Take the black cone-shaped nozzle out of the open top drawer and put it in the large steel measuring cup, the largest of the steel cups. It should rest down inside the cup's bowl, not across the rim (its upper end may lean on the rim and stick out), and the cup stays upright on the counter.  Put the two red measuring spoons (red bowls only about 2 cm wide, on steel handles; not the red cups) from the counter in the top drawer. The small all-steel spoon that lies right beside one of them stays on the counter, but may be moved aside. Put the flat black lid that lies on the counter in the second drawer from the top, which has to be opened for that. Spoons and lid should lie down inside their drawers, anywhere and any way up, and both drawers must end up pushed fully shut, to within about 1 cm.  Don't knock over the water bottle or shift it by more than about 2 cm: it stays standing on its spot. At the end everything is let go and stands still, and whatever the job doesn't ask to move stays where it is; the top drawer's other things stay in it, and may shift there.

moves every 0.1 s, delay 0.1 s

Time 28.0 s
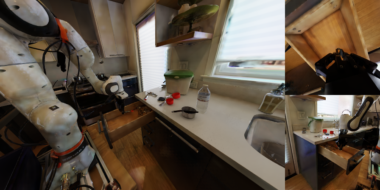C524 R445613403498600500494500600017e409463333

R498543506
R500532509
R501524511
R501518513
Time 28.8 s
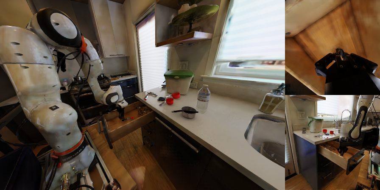C524 R443629400499600500494500600017e416468347

R503503515
R502502515
R502502515
R502502512
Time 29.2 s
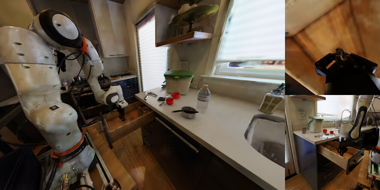C524 R444629401499600500495500600017e416469348

R501502508
R501502504
hold
hold
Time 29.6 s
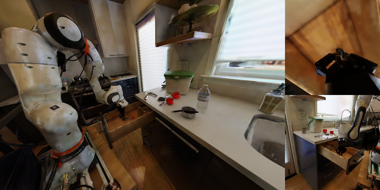C524 R444630404499600500496500600017e417470350

R502499498
R502498498
R502498498
R501498498
R501498498
R500498499
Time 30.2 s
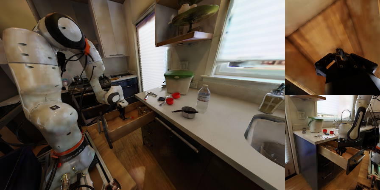C524 R444630404500600500496500600017e417470350

R500498499
R499498499
R499498499
R499498499
R499499499
R499499498
R499499498
R499500498
R499500498499499500516
R499500498499499500516
R500500499499500500516
R500500499500500500508
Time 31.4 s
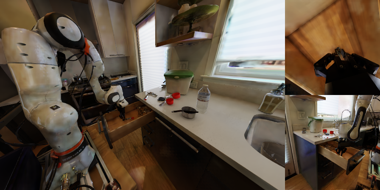C524 R444630404500600500495500600029e417470350

R500486499
R501473500
R509456503499495500527
R517443506499490500527
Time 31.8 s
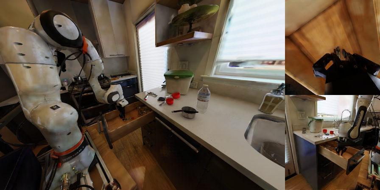C524 R444627404500600500495500600034e415468347

R533439513499477500525
R547440520500467501515
R554449522499460501507
R555458523499458501500
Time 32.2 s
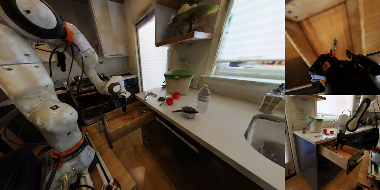C524 R452610408501600501473499596060e411464335

R554464525498457501500
R554467528498456502500
R558465532498455502500
R563464535498455502500
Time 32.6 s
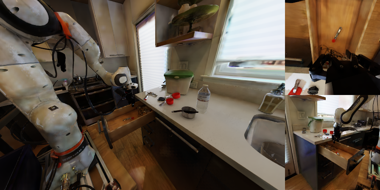C524 R468597413503600501435501576060e412464333

R566464537498457503500
R567464539498459503500
R559471536498466504500
R550478534498472504500
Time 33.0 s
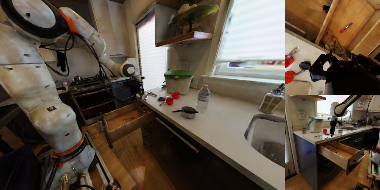C524 R486583420503600501410503543060e415465337

R537487529499479504500
R528494525499484504500
R520497520500488504500
R517498518500491504500
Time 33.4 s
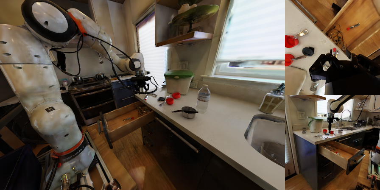C524 R496576426503600500403503523060e420467342

R512500515500494504500
R508502513500496503500
R505504512501497503500
R503505510501498503500
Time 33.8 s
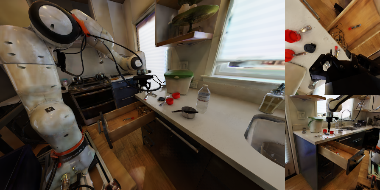C524 R499575427503600499402503518060e421468344

R503505510501498503500
R503505510501498503500
R503505509500499503500
R503504507
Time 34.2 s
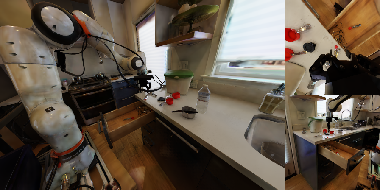C524 R499576428502600500401502517060e422469345

R501502505
R500500503
hold
R499498499
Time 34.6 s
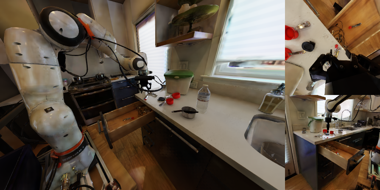C524 R500577430500600499401500516060e424470347

R499499498
R499499498
R498499498
R498499498
R498499498
R498499498
R498499498
R498499498
R498499498
R498500498
R498501498
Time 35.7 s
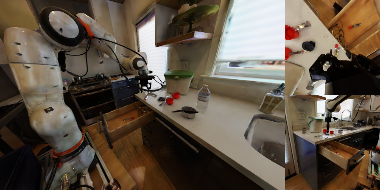C524 R500576430500600499401500517060e424470347

R498501498
hold
hold
hold
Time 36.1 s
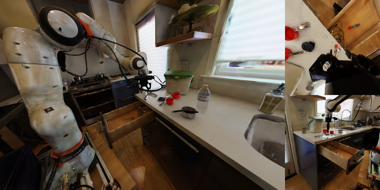C524 R500576430500600499401500517060e423470346

hold
hold
hold
R502513500501498500474
R502526498501497500474
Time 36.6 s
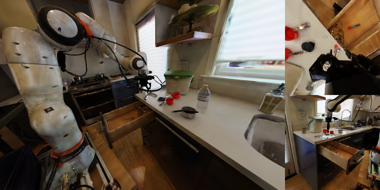C524 R499576429500600499401500517058e423470346

R503535497501496500477
R504541498501495500487
R506537500501495500500
R506532501501496499500
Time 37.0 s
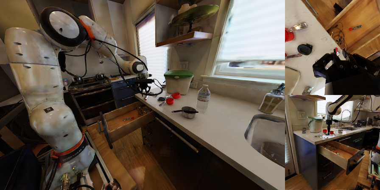C524 R499584427499600499401500514034e424470347

R506524503502496499500
R506519504502497500500
R506514506502497500500
R506512507
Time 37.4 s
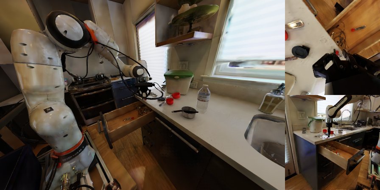C524 R499591427500600498401500511034e426472349

R507510509
R507510511
R507508510
R507507509
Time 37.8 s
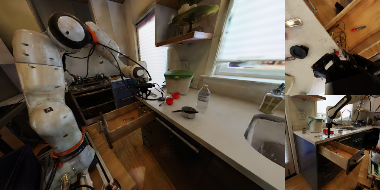C524 R498592427500600499401500510034e426472350

R508506508
R508505508
R508505508
R508505508
R507504507
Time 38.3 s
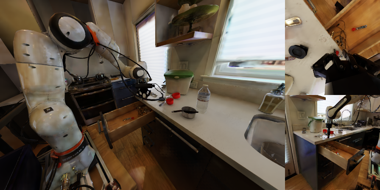C524 R499593428500600499401500510034e426472351

R506503506
R504501504
R502500503
hold
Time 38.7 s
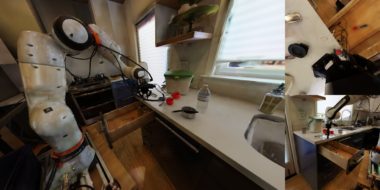C524 R500594429500600500400500509034e428474352

hold
R499499499
R499499498
R499499498
R499499498
R498499498
R498499498
R498499498
R498499498
R498499498
R498499498
R498499498
R498499498
R498499498
R498499498500500500466
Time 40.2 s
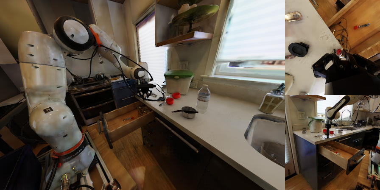C524 R501594430500600500400500509034e428474352

R498499498499500500466
R498500498499500500469
R498500498499500500479
R499500499500500500483
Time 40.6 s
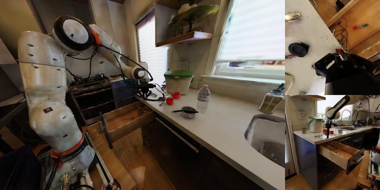C524 R501594430500600500400500509018e428474352

R499500499500500500483
R497488492500500500483
R495476486
R484466475500505500490
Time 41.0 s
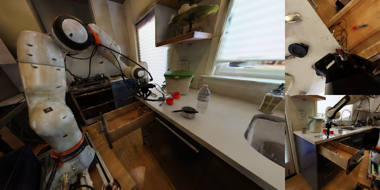C524 R500593429499600500400499509018e427473350

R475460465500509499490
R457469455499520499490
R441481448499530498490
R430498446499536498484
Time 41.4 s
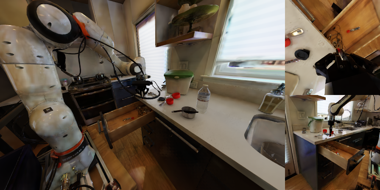C524 R492584421498600500402498520012e420467341

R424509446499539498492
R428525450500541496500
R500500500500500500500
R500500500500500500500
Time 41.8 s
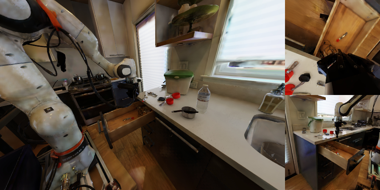C524 R471586406496600498415498553000e409462327

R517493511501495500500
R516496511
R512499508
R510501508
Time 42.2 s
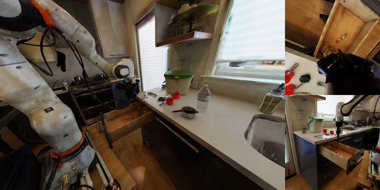C524 R471585405497600499414498552000e407462324

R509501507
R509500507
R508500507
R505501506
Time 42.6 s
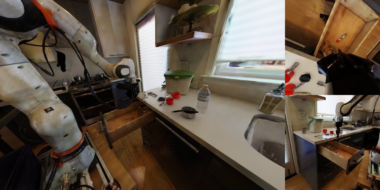C524 R472585406497600498414498551000e408462325

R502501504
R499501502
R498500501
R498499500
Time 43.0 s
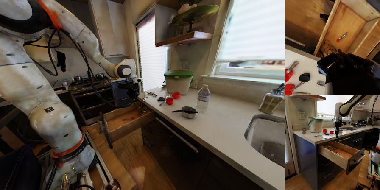C524 R473586407496600498414498551000e410462327

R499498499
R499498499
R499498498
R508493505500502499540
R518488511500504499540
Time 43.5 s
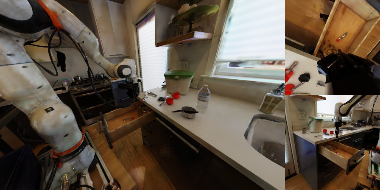C524 R473586408496600498414498551002e410463328

R531483520501506498540
R541482526500508497540
R542487527500509498539
R541492526499509498530
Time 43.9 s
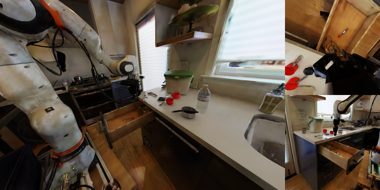C524 R481579412498600500415498553034e411463329

R533498521499508499522
R527500517499507499513
R521502513499506499500
R517501511499506499500
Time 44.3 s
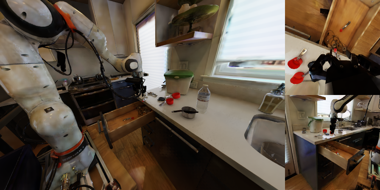C524 R489577418499600501418499557061e416465335

R512501507499505499500
R508502504499505500500
R506502502499504500500
R505503501499504500500
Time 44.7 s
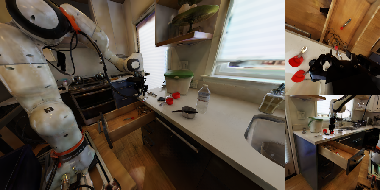C524 R492577420500600501419499558061e417465337

R504503501499504500500
R504503500499504500500
R503503500499503500500
R502502501
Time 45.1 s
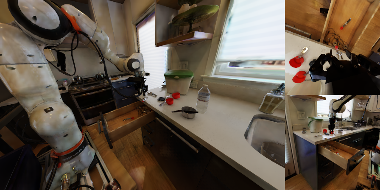C524 R492577420499600500420499560061e418466338

hold
hold
hold
hold
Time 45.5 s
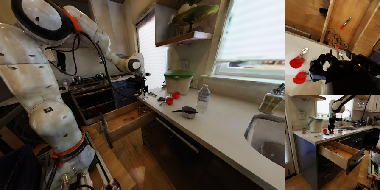C524 R493578421499600500421499561061e418466339

hold
R501499498
R501499498
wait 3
R500512499500501499471
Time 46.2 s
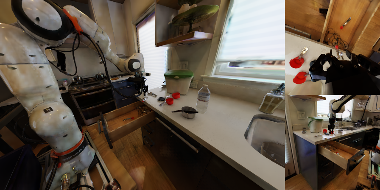C524 R493578421499600500421499561061e418466339

R500524499500502499471
R500533499500504499474
R500540500500504499483
R501537501501504498493
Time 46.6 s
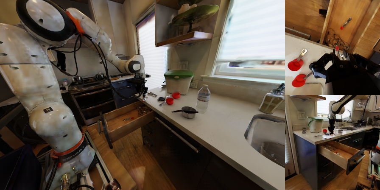C524 R493582420499600499422500563035e420467340

R501531502502503498500
R501523502502503498500
R500517502502503498500
R500514502502502498500
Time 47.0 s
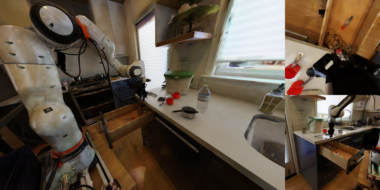C524 R493590420499600497424500565031e422468344

R500512501503502498500
R500512501503502498500
R500512501503502498500
R499510501502502499500
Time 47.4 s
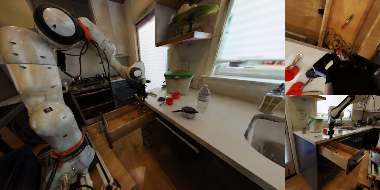C524 R493592420499600498424501565031e423469345

R499508501502501499500
R499506501503501499500
R500505501503501498500
R500505501503501498500
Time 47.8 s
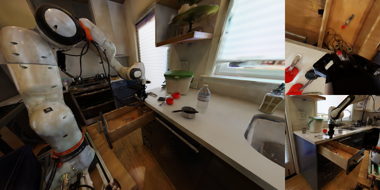C524 R493593420499600497425501566031e423469345

R500505501503501499500
R498504500
R498503500
R498501501
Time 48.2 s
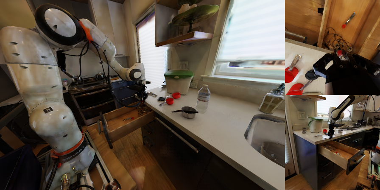C524 R493595420500600499425501566031e423469345

hold
R499498501
R499498500
R499498500
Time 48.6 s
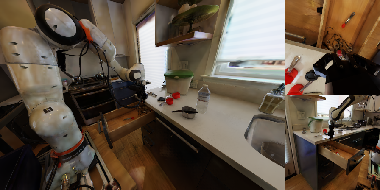C524 R493595421500600500425500567031e423469345

R500498500
R500498500
hold
hold
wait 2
